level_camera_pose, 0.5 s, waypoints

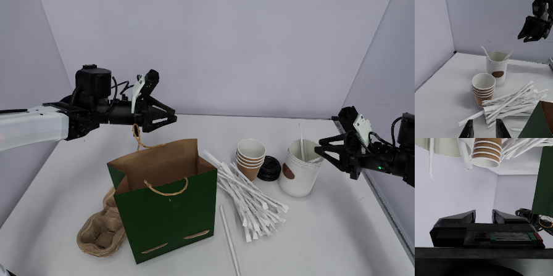R 288 419 457, -72 32 62, -61 13 -78, 24. L -79 387 525, 95 21 22, 22 0 -97, 22. Camera 676, 2 66 75, 100 -3 0
R572605364428532562439513422024 L480597381595521522522500403022

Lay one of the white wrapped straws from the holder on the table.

R585620366418504558450545426024
